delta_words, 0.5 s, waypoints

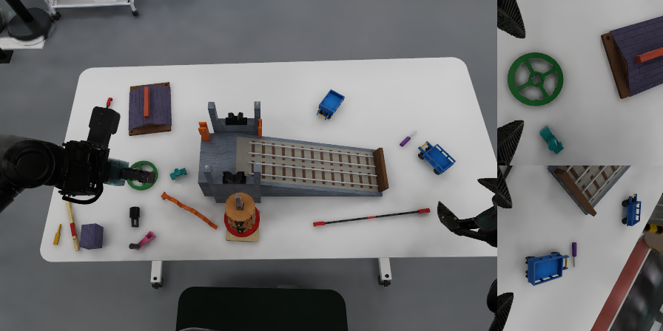R 458 781 265, -17 62 76, 85 -30 43, 95. L -321 806 326, 8 94 34, 97 0 -23, 95. Camera 860, -3 92 39, 100 4 0

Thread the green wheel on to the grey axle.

L right 3 down 51 away 13 tipaway 0
